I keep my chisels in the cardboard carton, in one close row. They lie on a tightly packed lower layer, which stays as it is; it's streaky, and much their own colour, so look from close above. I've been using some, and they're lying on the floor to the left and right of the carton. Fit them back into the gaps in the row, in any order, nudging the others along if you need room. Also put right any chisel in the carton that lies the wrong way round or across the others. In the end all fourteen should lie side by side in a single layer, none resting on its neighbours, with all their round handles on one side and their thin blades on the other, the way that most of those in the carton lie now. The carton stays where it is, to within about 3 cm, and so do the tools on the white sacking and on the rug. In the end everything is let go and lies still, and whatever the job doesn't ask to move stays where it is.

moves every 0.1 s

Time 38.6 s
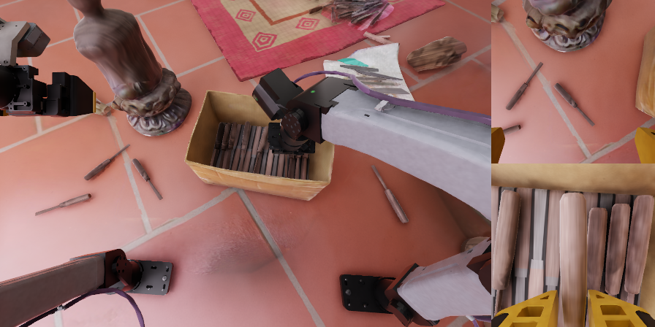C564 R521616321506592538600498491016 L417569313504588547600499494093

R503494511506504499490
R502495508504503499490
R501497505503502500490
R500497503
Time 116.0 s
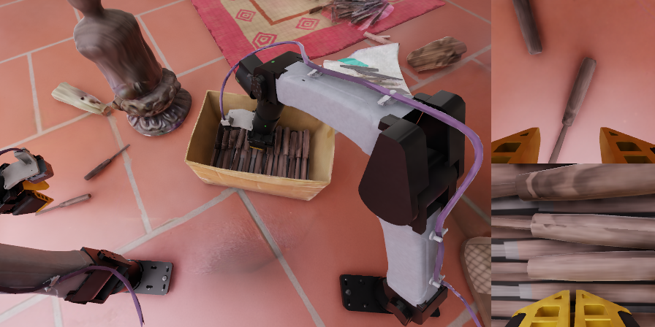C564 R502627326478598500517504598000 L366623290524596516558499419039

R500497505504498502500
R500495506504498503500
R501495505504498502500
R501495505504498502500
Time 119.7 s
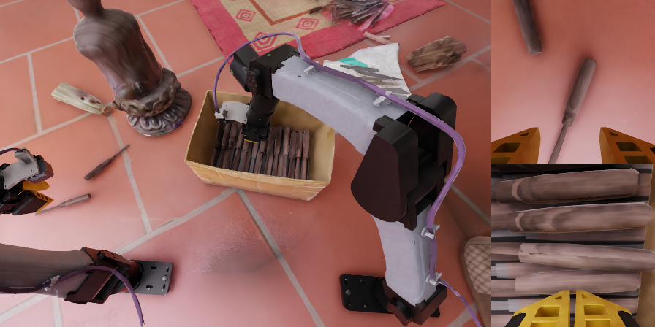C564 R498623331475597505516499599000 L366623290524596516558499419040

R500508497
R500508497
R500508497
R500502497
R500496497
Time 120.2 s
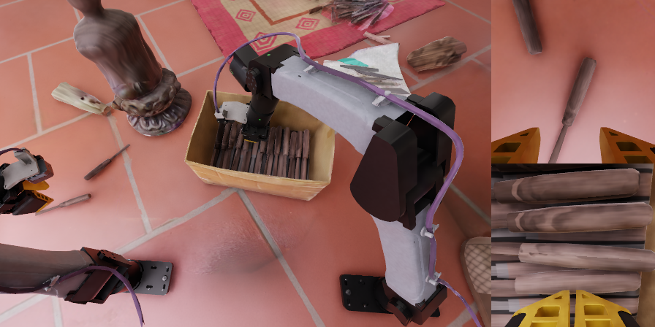C564 R498623331475597505516499599000 L366623290524596516558499419040

R503496496500500506500
R506496496501500512500
R509496495502500519500
R507495497503499522500
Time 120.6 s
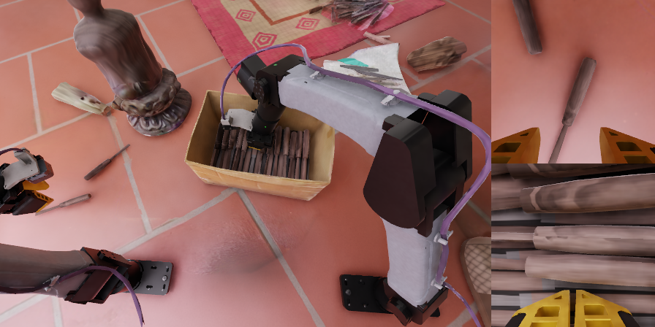C564 R501627327472596501517504598000 L366623290524596516558499419040

R500484508507499522500
R500500500500500500500
R500500500500500500500
R499500504500500497500
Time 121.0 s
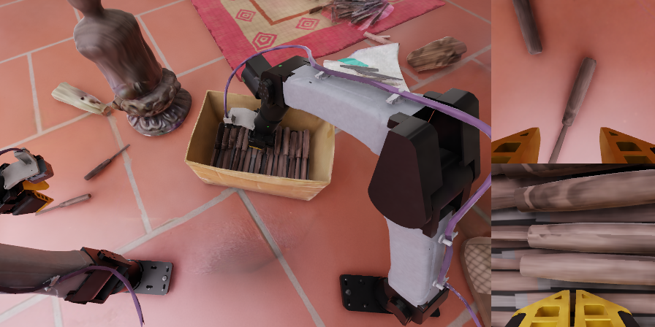C564 R500627328469595501518505598000 L366623290524596516558499419040

R502499499
R504499500
R504499500
R502499500
R501498500500500501500
R499498501
R498497501501500502500
R497497501501500503500
R495496502501500504500
R494496502501500505500
R493495502501500505500
R493495501501500505500
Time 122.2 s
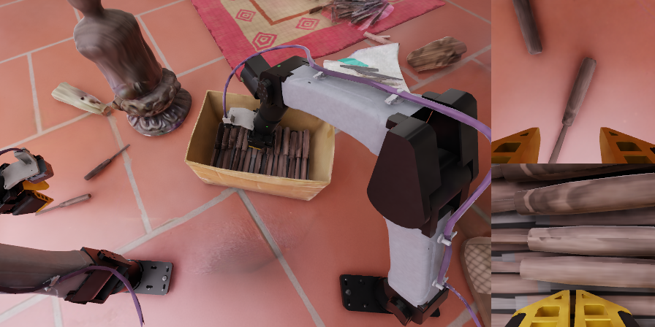C564 R500627328469595501518505598000 L366623290524596516558499419040

R493495501501500505500
R493495501501499505500
R493495501501499505500
R493495501501499505500
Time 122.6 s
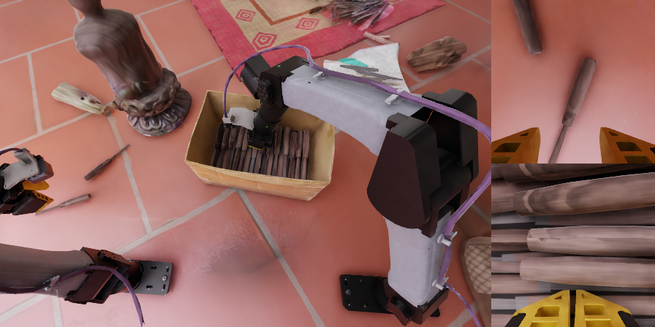C564 R500627328469595501519505598000 L366623290524596516558499419040

R493496501501499505500
R495496501501499504500
R497496501501499503500
R498496501
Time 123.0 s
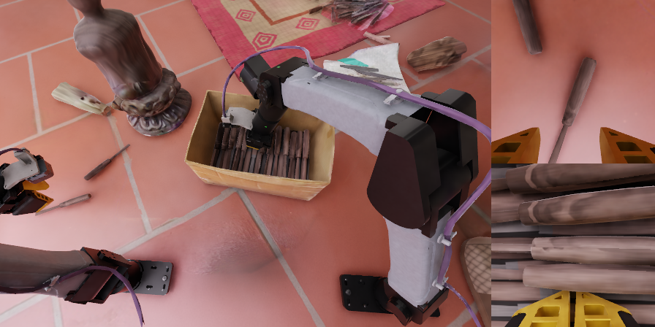C564 R499627328466594501518505598000 L366623290524596516558499419040

R499496501
R500496501
R501496501
R501496501
R501496501
R501497501
R501497501
R500497500
R500497500
R500497500
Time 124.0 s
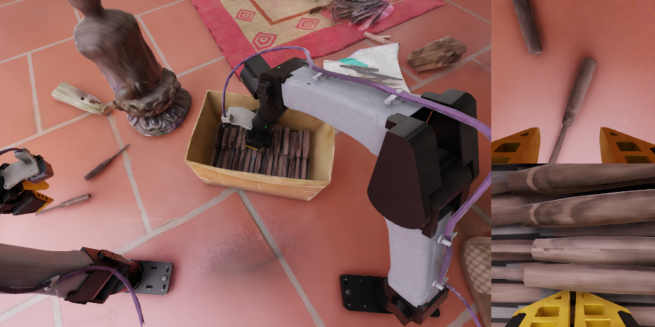C564 R498627328465594501518505598000 L366623290524596516558499419040

R500497500
R500497500
R500497500
R500497500
R500497500
R500497500
R501497500
R500499500
hold
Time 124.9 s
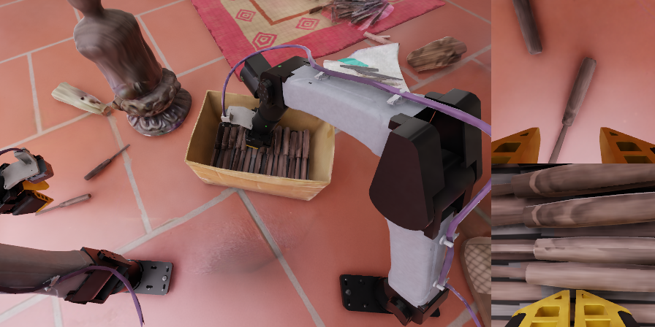C564 R498626328465594502518505598000 L366623290524596516558499419040

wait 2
R502495500
R503489500
R503482500
R503476500
R506460497501502501514
R511449493501504500505
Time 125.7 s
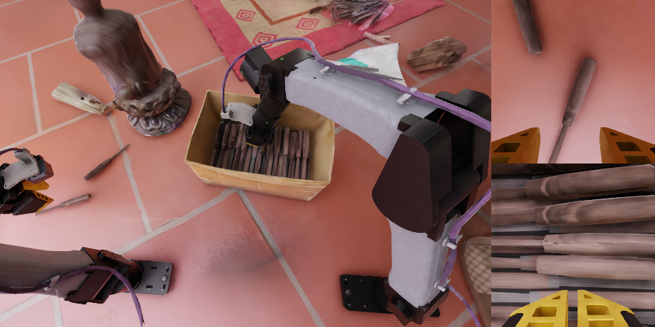C564 R499620327465594502517504598005 L366623290524596516558499419040

R519437487500510500500
R526431482500515499500
R534438477499522498508
R539447475498527497508
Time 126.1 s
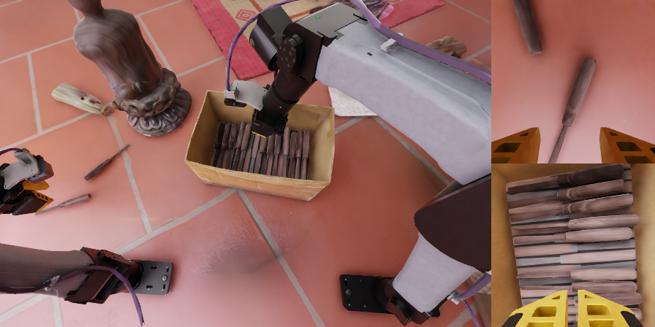C564 R504598321462592509527502596005 L366623290524596516558499419040

R542464476497531496508
R543480475495533494500
R542492478494534494507
R539495481495534494505
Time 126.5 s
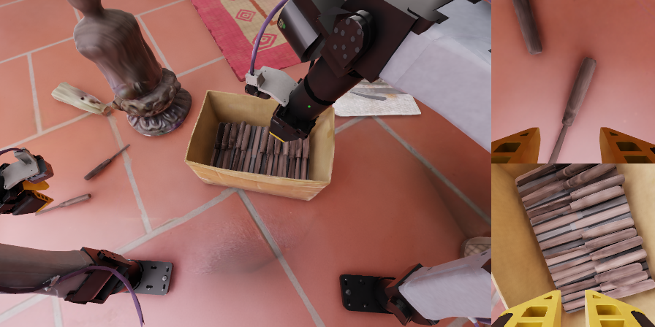C564 R513588313465592516548503588012 L366623290524596516558499419040

R538496482496534495507
R538496483497535495505
R538497483498535495507
R538498484498535495505
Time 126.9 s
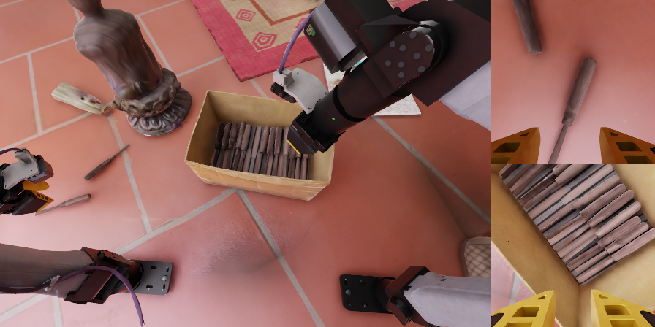C564 R522585305471593523570504571020 L366623290524596516558499419040

R537499483498535495506
R537500483498535495500
R537500482498535494507
R537501482498535494505
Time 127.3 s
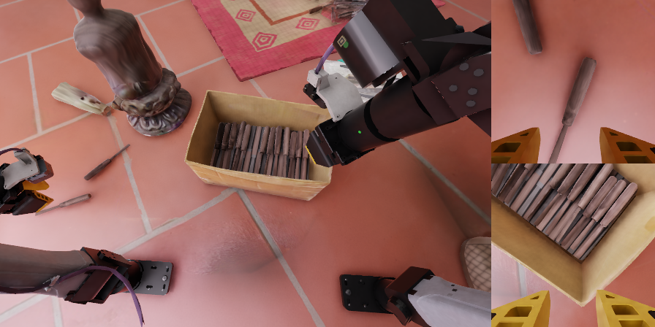C564 R532582298481594529589504545029 L366623290524596516558499419040

R537501481498535494507
R538503480497534494505
R528503487498526494500
R527505488498524494505
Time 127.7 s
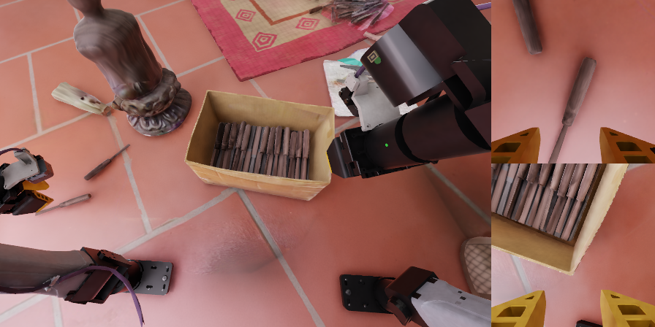C564 R540581292490594532598504520035 L366623290524596516558499419040

R525506490498523494505
R526506488498522494500
R521504492499518494500
R520504494499516494500
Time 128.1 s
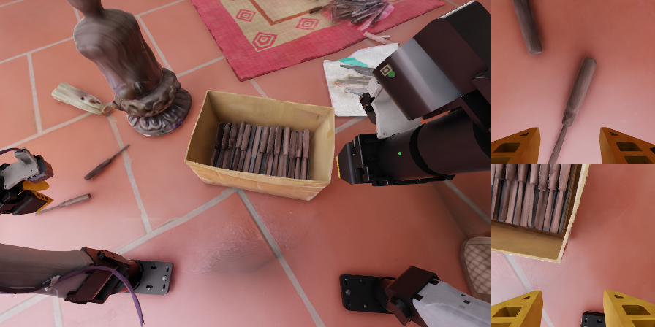C564 R544581288495595531600504505038 L366623290524596516558499419040

R518506495499515494500
R518506496499514494500
R518505496500513494500
R517504496500513494500
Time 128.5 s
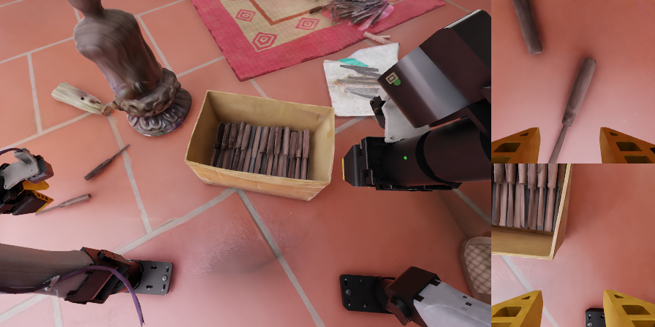C564 R546582286497595531600504496038 L366623290524596516558499419040

R517505496500512494500
R517505496499512494500
R516505498499510494500
R513504500500508494500
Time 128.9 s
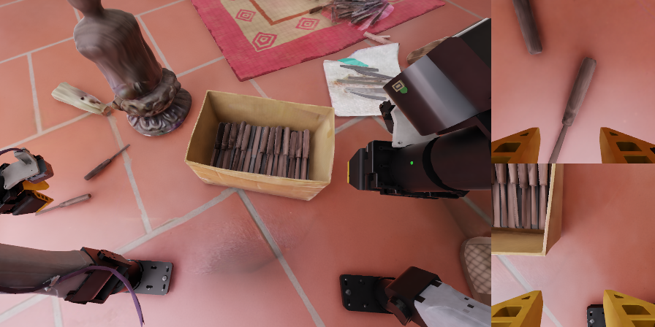C564 R548582285499595531599504491038 L366623290524596516558499419040

R512504502500507493500
R511504502500506493500
R510503502500505493500
R510503502500505494500
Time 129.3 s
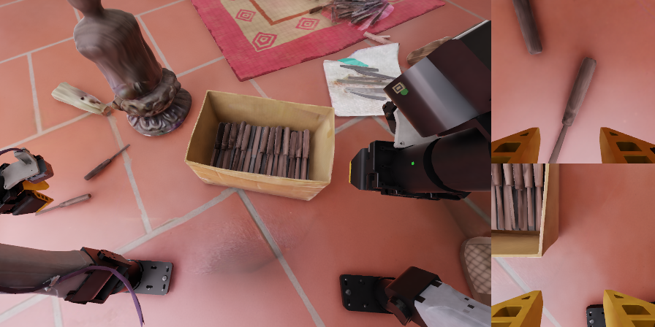C564 R549582285501595531599503488038 L366623290524596516558499419040

R509503502499504495500
R506503502499503496500
R503503502499502497500
R501503502
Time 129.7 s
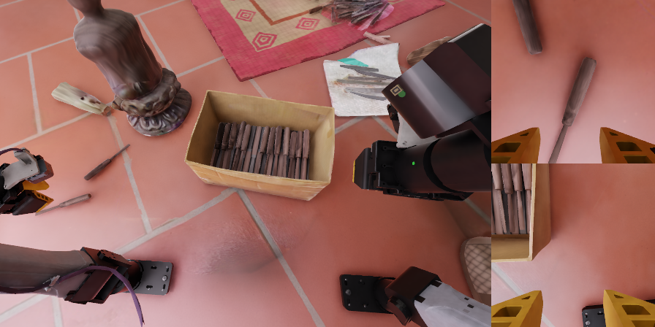C564 R551582285505595532599499485038 L366623290524596516558499419040

R500503501
R499501500
hold
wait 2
L499512498
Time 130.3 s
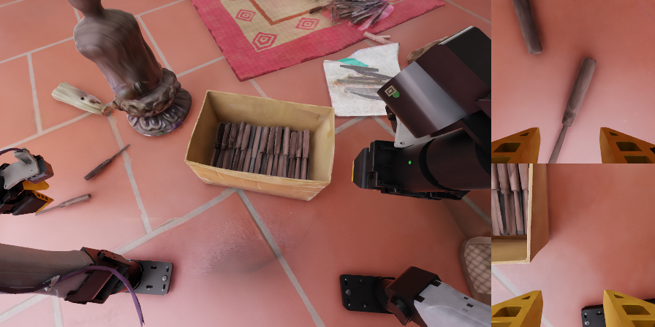C564 R551583285507595531599498484038 L366623290524596516558499419040

L498523496500499500500
L498524496
L496526498
L494526500
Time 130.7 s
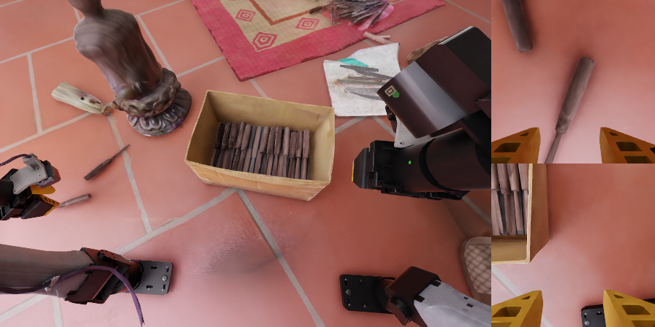C564 R551583285507595531599498484038 L367628289524596517559499420040

L495528500
L496527500
L496523500
L497520500
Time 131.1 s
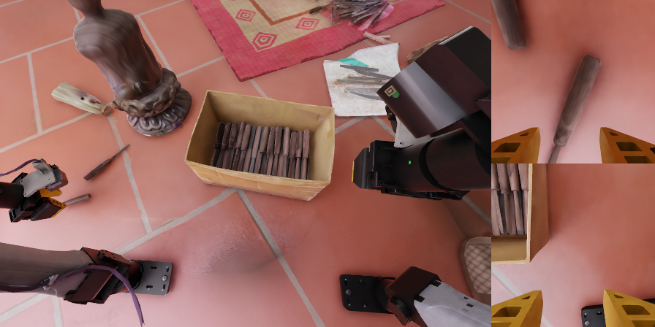C564 R551583285507595531599498484038 L366634289524596517560500420040

L497517500
L498517499
L499517499
L499517498
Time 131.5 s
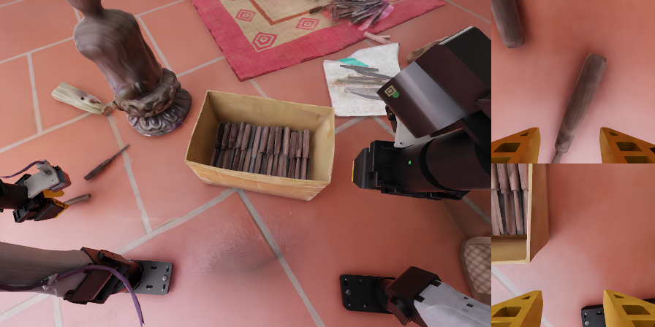C564 R551583285507595531599498484038 L366636289523596517560500420040

L500517498
L499515498
L500512498
L500510499
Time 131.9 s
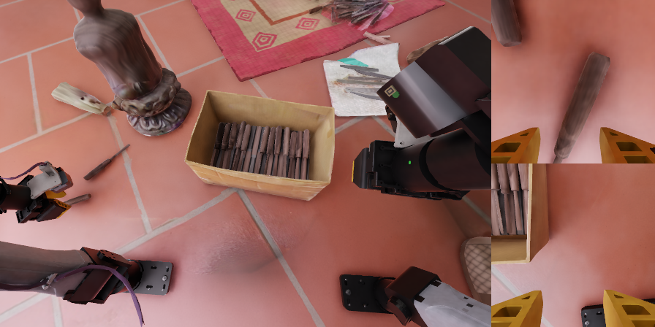C564 R551583285507595531599498484038 L366638289523596518560501420040

L500510498
L501510498
L501510498
L501508498
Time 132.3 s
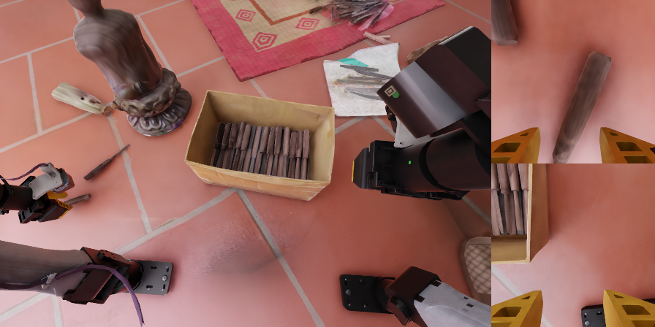C564 R551583285507595531599498484038 L366639289524596517560499420040

L500505499
hold
hold
hold
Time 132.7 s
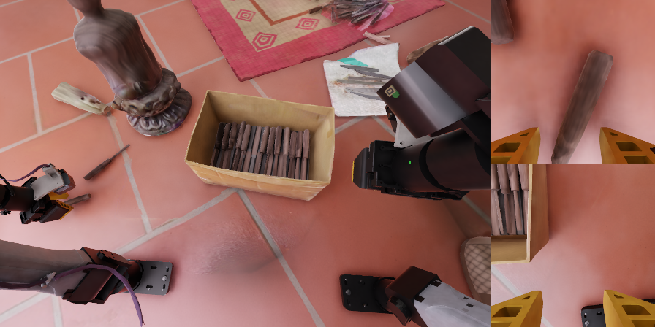C564 R551583285507595531599498484038 L366640289524596517559499420040

hold
L501500499500500500460
L501500499500500500460
L501500500500500500480
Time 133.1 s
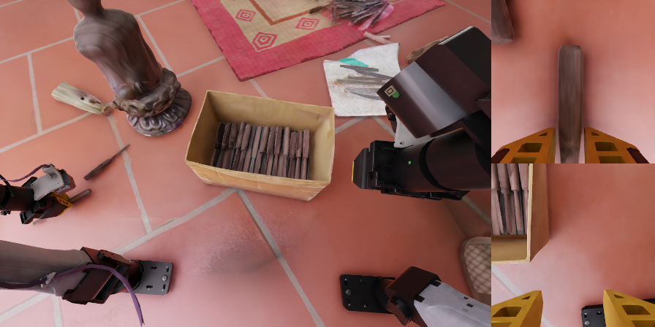C564 R551583285507595531599498484038 L366640289524596517559499419016

L501500500500499500484
L501500500500499500484
L501500499500499500484
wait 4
L504482500
L507465501500498500490
L526453506500495500490
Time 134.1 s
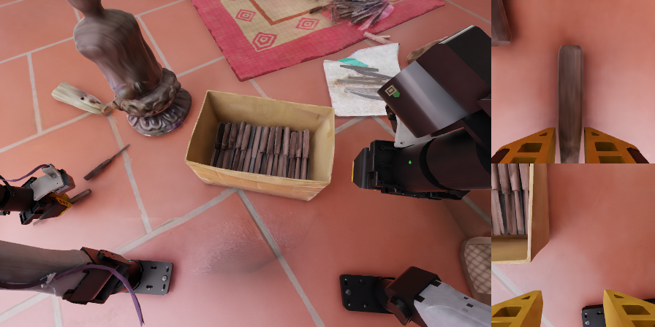C564 R551583285507595531599498484038 L367638288525595517560498420016

L542443513501492500490
L550447516501491500490
L555460512500490497490
L552471508499489494490
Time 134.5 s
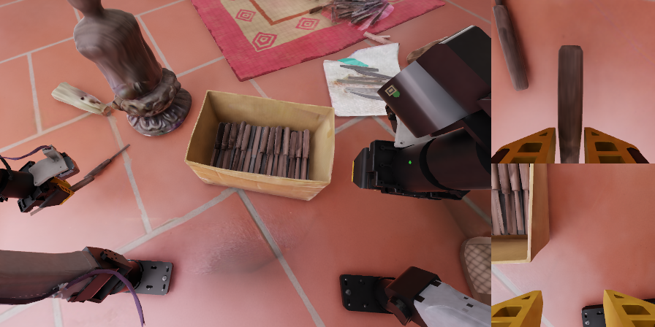C564 R551583285507595531599498484038 L379625293520596519563502422016

L538479506500490494490
L537477508501490496490
L539475510502489496490
L546471512503490497490
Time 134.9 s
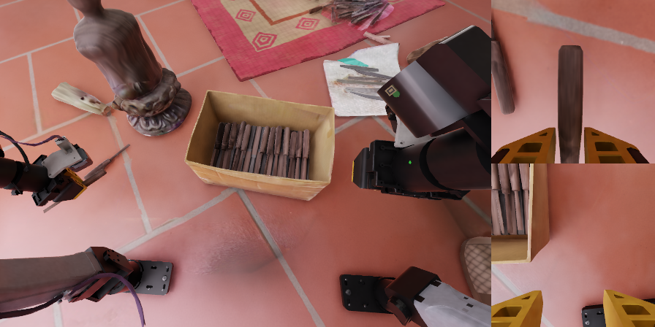C564 R551583285507595531599498484038 L390621295520596519568500426016

L537474509503491497490
L537475508502490496490
L539476508502489495490
L545474510502489496490
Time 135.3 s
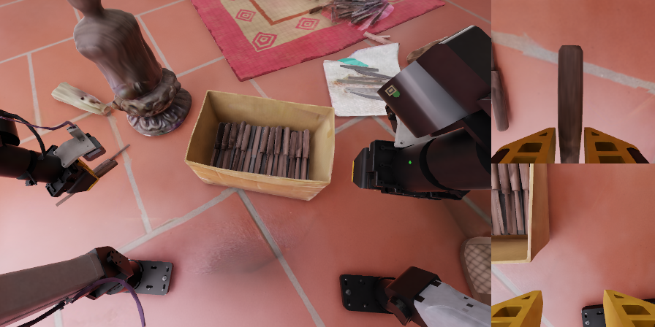C564 R551583285507595531599498484038 L399617298519596520571501430016

L536476508503491497490
L534476507502489497490
L534476508502488497490
L540472511503489498490
